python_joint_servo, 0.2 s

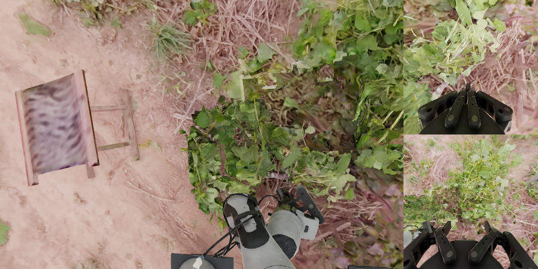R joints -6 -63 -4 -159 -1 123 -10, 348 -357 520, 47 -3 -88, 1 -100 4, 90. L joints -53 34 10 -153 25 203 -12, 278 -35 54, 13 -25 -96, -85 -53 2, 0. Camera 506 139 1033, 0 16 -99, 0 -99 -16
right.servo_j([-0.106, -1.106, -0.075, -2.779, -0.021, 2.153, -0.176])
right.gripper.move(0.090)
left.servo_j([-0.927, 0.586, 0.175, -2.666, 0.437, 3.543, -0.212])
left.gripper.move(0.000)

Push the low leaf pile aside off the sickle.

left.servo_j([-0.993, 0.437, 0.207, -2.794, 0.301, 3.431, -0.310])
